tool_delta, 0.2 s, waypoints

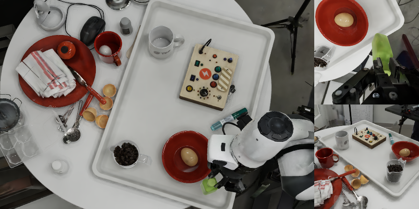R 153 1202 132, -26 94 -22, 60 -2 -80, 18. Camera 1427, 0 96 27, 100 0 0

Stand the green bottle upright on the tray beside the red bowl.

R539506567499502489482
